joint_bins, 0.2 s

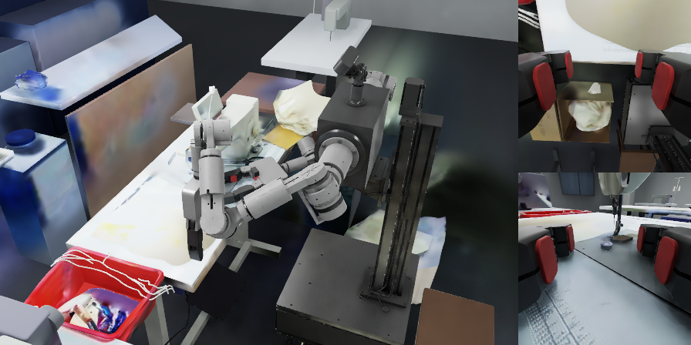R joints -84 71 42 -99 -14 5 31, 509 73 159, 70 71 -10, 71 -70 -1, 106. L joints -148 -61 127 -113 -71 132 -65, 387 431 210, 2 0 -100, -1 -100 0, 106. Camera -253 1516 1363, 31 -77 -56, -93 -37 0

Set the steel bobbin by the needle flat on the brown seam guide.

128 128 128 129 128 127 128 255 128 128 128 128 128 128 128 255
